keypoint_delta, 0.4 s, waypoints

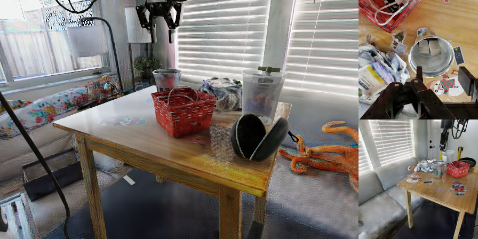R -50 28 673, 4 99 10, -94 0 34, 53. Camera 248, -1 39 92, 100 2 0

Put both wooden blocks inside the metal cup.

done
